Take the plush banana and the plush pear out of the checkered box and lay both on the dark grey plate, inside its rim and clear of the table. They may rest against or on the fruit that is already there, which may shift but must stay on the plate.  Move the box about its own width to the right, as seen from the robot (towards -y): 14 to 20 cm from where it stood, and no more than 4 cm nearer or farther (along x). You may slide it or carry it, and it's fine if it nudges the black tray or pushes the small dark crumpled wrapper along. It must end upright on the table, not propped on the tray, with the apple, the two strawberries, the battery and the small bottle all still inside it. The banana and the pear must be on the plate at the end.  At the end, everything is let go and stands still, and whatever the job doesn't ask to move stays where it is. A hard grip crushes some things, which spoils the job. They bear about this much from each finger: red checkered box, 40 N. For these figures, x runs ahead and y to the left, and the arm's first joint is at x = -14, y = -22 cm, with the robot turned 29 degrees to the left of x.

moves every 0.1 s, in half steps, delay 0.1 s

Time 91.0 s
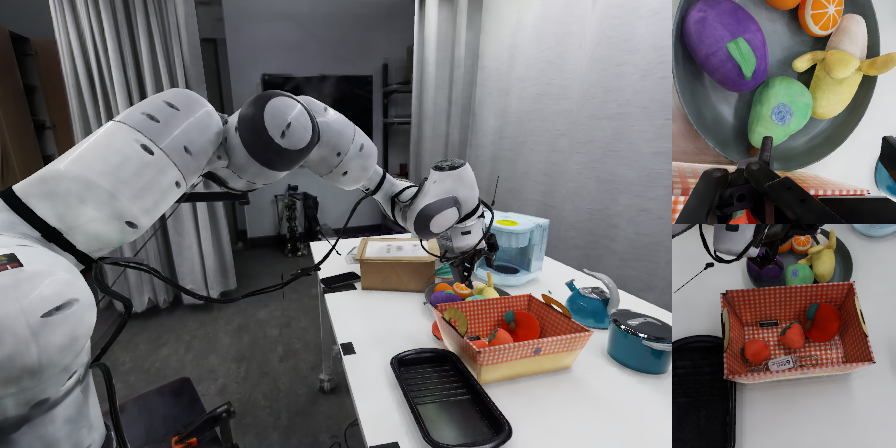C515 R590598453537589528578454542080e469506380

R508496301457542542500
R507512313460540539500
R505518326460538537500
R506518359466532528500
R508518385469528522500
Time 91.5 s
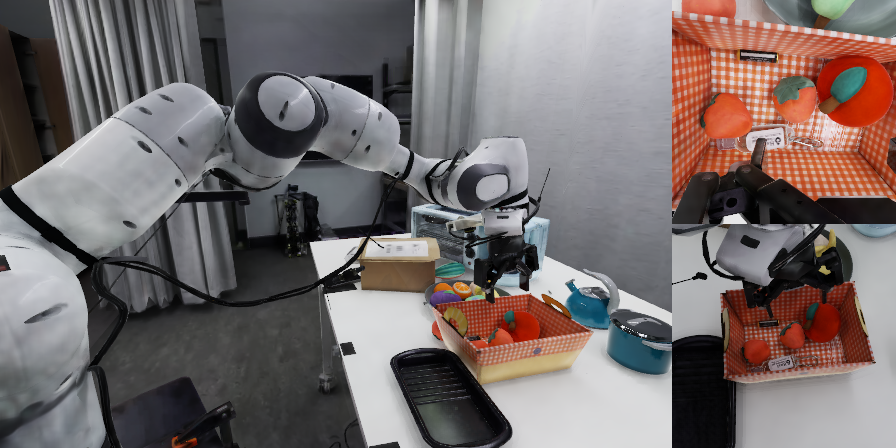C515 R590595419513599500595488530088e474503373

R507512428479520513500
R506504458483514506500
R504498476487510501500
R502492482489508500500
R500490480489508500500
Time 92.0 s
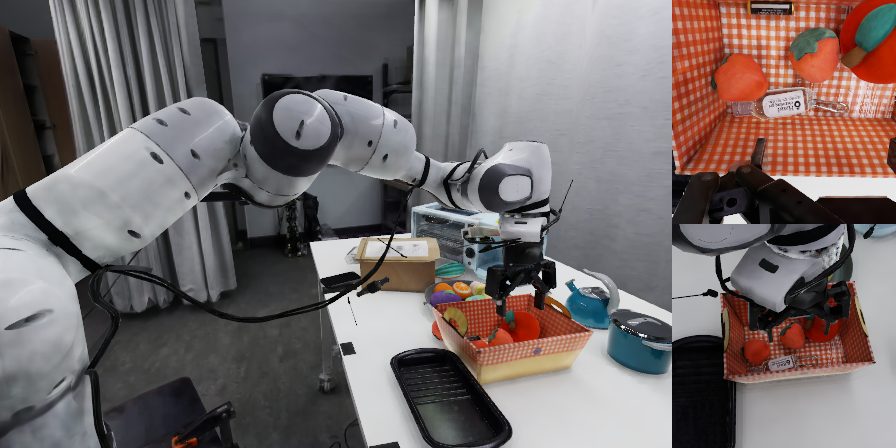C515 R591599407503600491597499523088e479510370

R500490477490508499500
R500494480492506500500
R499496487494504500500
R499500493
R499500499
